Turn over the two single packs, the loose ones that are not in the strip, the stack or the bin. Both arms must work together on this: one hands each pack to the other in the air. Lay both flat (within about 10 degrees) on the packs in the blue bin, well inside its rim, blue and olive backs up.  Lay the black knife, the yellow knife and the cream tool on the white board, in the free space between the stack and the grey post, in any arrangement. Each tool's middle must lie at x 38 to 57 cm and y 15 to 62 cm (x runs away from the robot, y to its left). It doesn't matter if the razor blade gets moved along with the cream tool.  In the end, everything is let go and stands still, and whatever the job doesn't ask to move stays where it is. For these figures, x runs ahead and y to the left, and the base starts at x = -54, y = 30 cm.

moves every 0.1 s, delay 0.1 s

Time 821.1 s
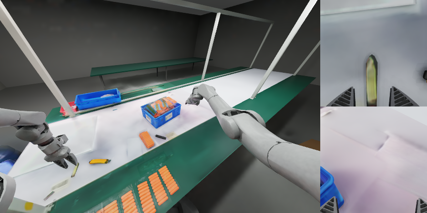C534 R583628448518571568597499475099e563566308 L345673320504600498595497531045e391526290 E500536

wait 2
R498499502501499500500e501502499
R493495507503496499500e503503499
R487491512505492498500e505506498
R480487515506488497500e508507497
R469486515507484496500e511509495
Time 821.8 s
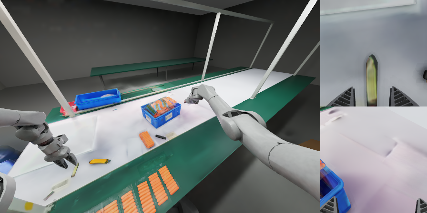C534 R577625452512568573599499484099e564568307 L345673320504600498595497531045e391526290 E500536

R460488512508480494500e513511494
R450494504507476494500e515513492
R440505492504472494500e517513491
R434516479502470493500e519513490
R432528463499469493500e521513489
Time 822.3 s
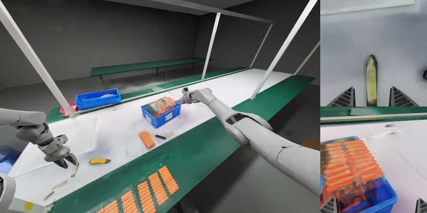C534 R545624453482560578594488531099e572574303 L345673320504600498595497531045e391526290 E500536

R434541447496468493500e522513487
R441550432493467493500e522512487
R450557420491468493500e522511486
R462559412489471494500e521510486
R473556410488474494500e519509487
